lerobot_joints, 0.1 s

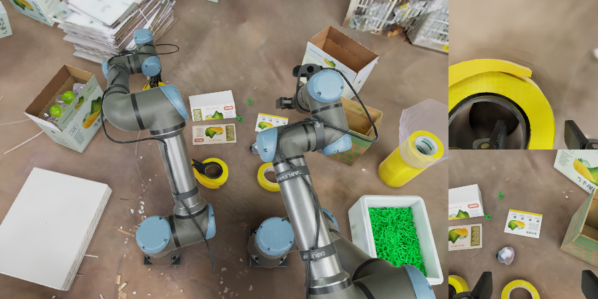R joints -74 -55 -112 -79 83 14, 371 -266 421, 46 -1 -89, 0 -100 1, 87. L joints -72 -136 -69 -66 89 -69, 761 302 42, 0 0 -100, 100 -5 0, 58. Camera -231 -43 1269, 46 1 -89, 1 -100 -1
{"right_j1.pos": -73.8, "right_j2.pos": -54.7, "right_j3.pos": -111.9, "right_j4.pos": -78.6, "right_j5.pos": 83.5, "right_j6.pos": 14.3, "right_grip.pos": 99, "left_j1.pos": -72.4, "left_j2.pos": -135.9, "left_j3.pos": -69.3, "left_j4.pos": -66.2, "left_j5.pos": 89.0, "left_j6.pos": -69.2, "left_grip.pos": 66}

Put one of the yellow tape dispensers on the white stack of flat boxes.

{"right_j1.pos": -73.8, "right_j2.pos": -54.7, "right_j3.pos": -111.9, "right_j4.pos": -78.6, "right_j5.pos": 83.5, "right_j6.pos": 14.3, "right_grip.pos": 100, "left_j1.pos": -72.4, "left_j2.pos": -136.0, "left_j3.pos": -69.2, "left_j4.pos": -66.2, "left_j5.pos": 89.0, "left_j6.pos": -69.2, "left_grip.pos": 61}
